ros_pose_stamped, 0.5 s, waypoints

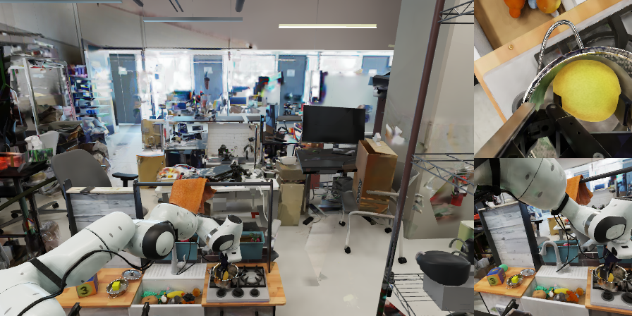R 655 -380 172, 11 18 -98, 91 -40 2, 54. Camera -423 -478 1099, 96 2 -28, 3 -100 0
pose: {position: {x: 0.6545, y: -0.3796, z: 0.1720}, orientation: {x: -0.832, y: -0.544, z: -0.095, w: 0.048}}
gripper: {position: 0.0544}

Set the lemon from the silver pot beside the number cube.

pose: {position: {x: 0.6414, y: -0.3933, z: 0.2701}, orientation: {x: -0.832, y: -0.545, z: -0.093, w: 0.048}}
gripper: {position: 0.0152}
